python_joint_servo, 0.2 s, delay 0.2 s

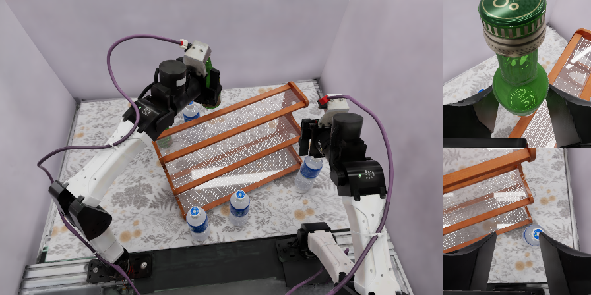R joints -1 47 71 -54 0 1, 231 -305 317, 87 -1 -50, -1 -100 0, 60. L joints -43 100 111 -25 -8 -3, 397 -34 400, 80 -55 -23, -56 -83 2, 62. Camera -179 -27 953, 54 -3 -84, -9 -100 -2
right.servo_j([-0.018, 0.817, 1.236, -0.947, -0.007, 0.013])
right.gripper.move(0.060)
left.servo_j([-0.749, 1.739, 1.943, -0.433, -0.135, -0.059])
left.gripper.move(0.062)

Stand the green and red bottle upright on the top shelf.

left.servo_j([-0.835, 1.863, 2.104, -0.488, -0.029, -0.014])
left.gripper.move(0.021)
